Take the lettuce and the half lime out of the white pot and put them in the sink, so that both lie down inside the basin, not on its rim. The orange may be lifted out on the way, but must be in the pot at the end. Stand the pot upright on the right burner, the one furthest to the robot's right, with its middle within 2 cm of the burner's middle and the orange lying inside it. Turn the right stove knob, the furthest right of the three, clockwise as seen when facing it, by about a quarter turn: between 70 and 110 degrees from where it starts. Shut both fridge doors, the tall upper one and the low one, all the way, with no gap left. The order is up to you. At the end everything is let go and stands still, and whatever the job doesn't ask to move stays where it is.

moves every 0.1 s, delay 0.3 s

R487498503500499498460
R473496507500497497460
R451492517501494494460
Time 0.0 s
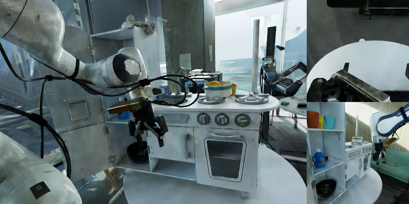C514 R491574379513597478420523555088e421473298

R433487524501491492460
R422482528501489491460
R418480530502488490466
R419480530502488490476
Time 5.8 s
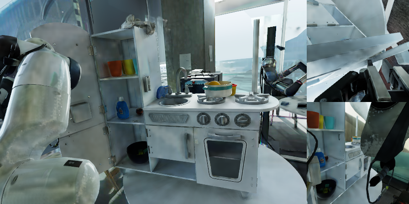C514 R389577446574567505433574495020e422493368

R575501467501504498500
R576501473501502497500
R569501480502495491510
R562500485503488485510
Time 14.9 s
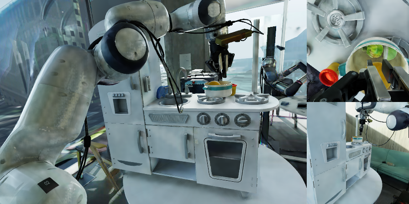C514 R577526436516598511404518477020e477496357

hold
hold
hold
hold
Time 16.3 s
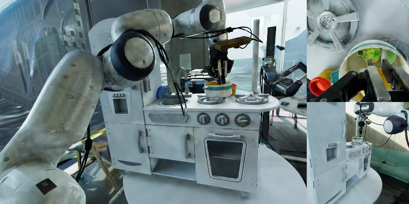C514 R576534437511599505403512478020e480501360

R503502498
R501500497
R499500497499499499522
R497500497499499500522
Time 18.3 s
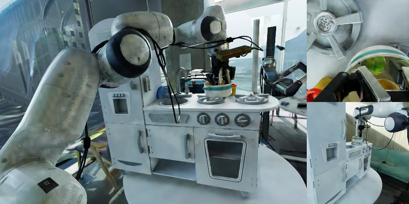C514 R578542437514599505403514478040e477498360

R501497499499500501474
R501497499499500501474
R501497499499500501474
R501497499
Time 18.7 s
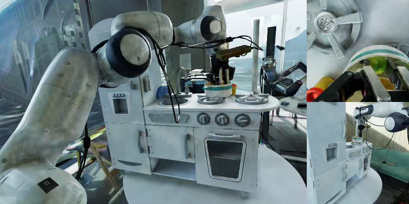C514 R578541437514599505404515478030e477498360

R501497499
R502497500
R503497502
R503497503
R502497504
R501497503
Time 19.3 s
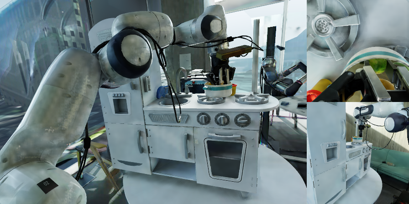C514 R577541436512599504403513478030e478499360

R500498502
hold
hold
hold
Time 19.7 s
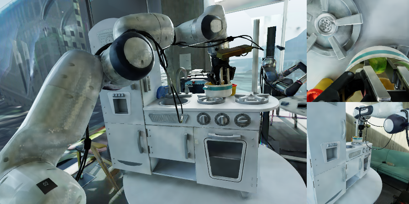C514 R578541437513599504403514478030e479500360

hold
R498487500503500498490
R497474500504500496490
R495458499507500494490
R492448498508500492490
R478450502508499495490
R465456506508498498490
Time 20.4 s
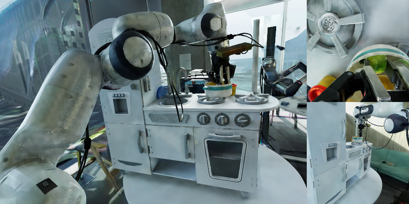C514 R579537437515599506404516478030e478499360

R446476517507496504490
R433493525506494509490
R424510529505493512490
R421520529504493514490
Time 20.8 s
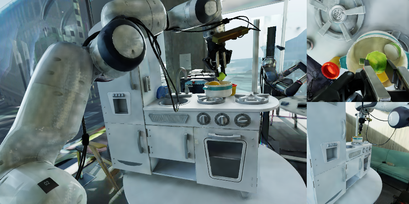C514 R573522439518597515405521477030e474493356

R424530525504493515490
R429536522505492515490
R436541521506493514490
R440545521507493512490
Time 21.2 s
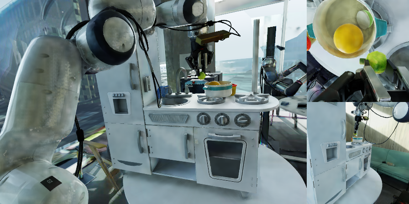C514 R553522449507598520405513470030e468488353

R448547520507493509490
R454549519507493507490
R465549514505495503490
R475550509504497501490
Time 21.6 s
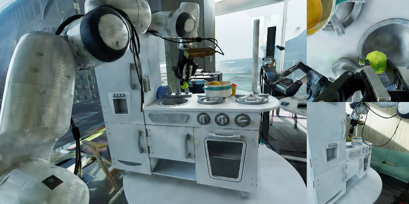C514 R535534458491596525407500463030e464485352

R482548504503499500490
R487545501
R490535499
R493527498
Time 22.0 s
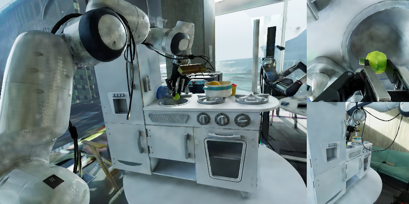C514 R526548465485595527409498459030e462485352

R494516498
R495509499
R496505499
R496503499
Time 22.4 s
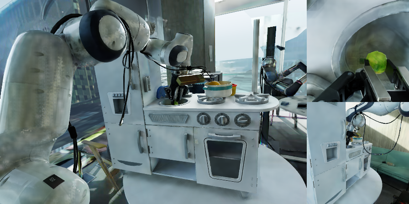C514 R525559466485595527409497459030e462485353

R496503498502499499523
R496503498502499499523
R496502497502499499523
R496501497501500499514
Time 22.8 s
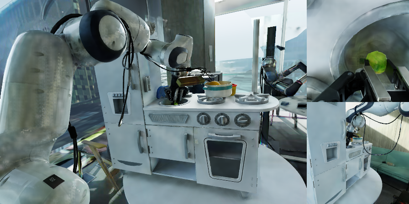C514 R524560466485595528409497459030e461484353

R497499497501500499505
R499498497
R500499498
R502500499
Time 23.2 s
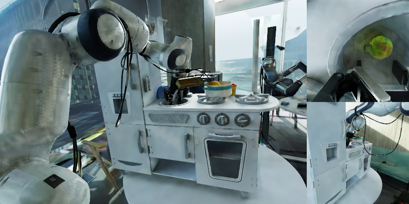C514 R524561466485594529409499459052e461484352

R502501500
R502501501
R501501502
R501501502
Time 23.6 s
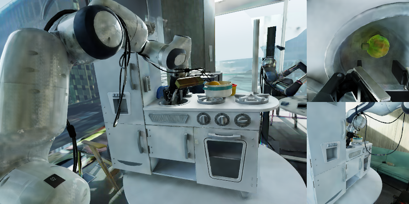C514 R523560465486594530409499459052e460483351

R501501502
R501501502
R501501502
R501501501
R503488499
R505476496
R509459490
R510446484
R515440479497510501494
R520441477496519501494
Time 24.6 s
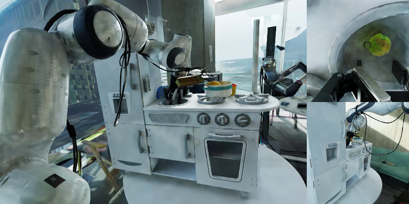C514 R524558465487594531409501459052e460483350

R526446476493529501495
R530452476492534501500
R533456476491537502500
R536458476490538502500
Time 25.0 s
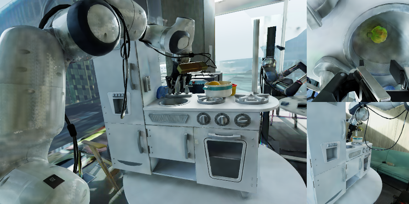C514 R529541462489594533405501468046e460481347

R540461474490539502500
R545465474490539502500
R550478473490540502500
R554489473489540502500
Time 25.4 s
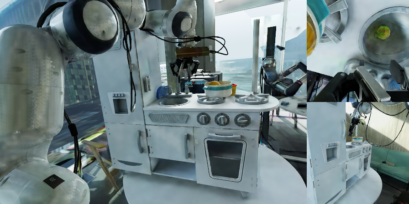C514 R538527455498595531400498503046e460481346

R556503472489540502500
R556512473489540502500
R549518472489537502500
R542521471489534503500
